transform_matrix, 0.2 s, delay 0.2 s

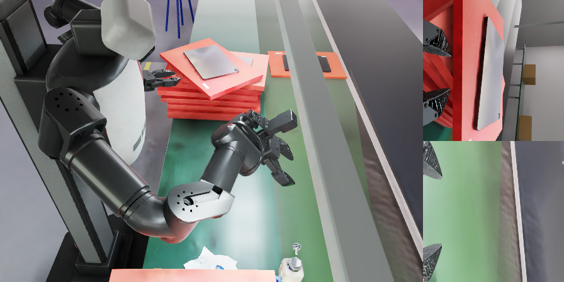R 553 -37 230, 68 2 -73, -5 -100 -7, 91. L 118 488 224, 78 59 -20, 61 -80 -1, 47. Camera 341 -747 1013, -4 73 -68, 100 6 0
right matrix: 0.730 -0.052 0.681 0.553 -0.085 -0.996 0.016 -0.037 0.678 -0.070 -0.732 0.230; gripper: 0.091
left matrix: 0.165 0.607 0.778 0.118 0.119 -0.795 0.595 0.488 0.979 -0.006 -0.203 0.224; gripper: 0.047

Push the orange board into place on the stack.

right matrix: 0.700 -0.085 0.709 0.551 -0.042 -0.996 -0.078 -0.088 0.713 0.025 -0.701 0.214; gripper: 0.092
left matrix: 0.163 0.609 0.776 0.118 0.125 -0.793 0.596 0.487 0.979 0.000 -0.206 0.221; gripper: 0.048
